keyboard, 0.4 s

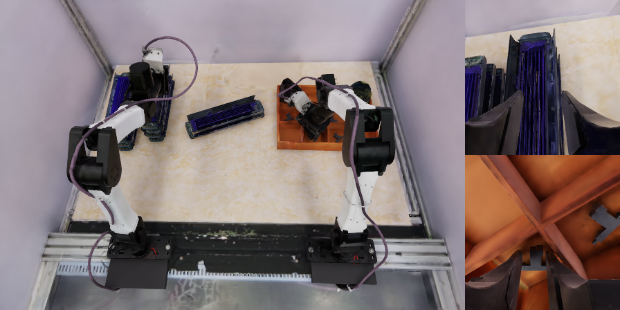R 235 933 587, -26 94 19, 62 1 78, 26. L -304 781 735, -1 31 95, 98 17 -5, 42. Camera 956, -5 88 48, 100 6 0

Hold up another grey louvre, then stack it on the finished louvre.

L> f2 w1
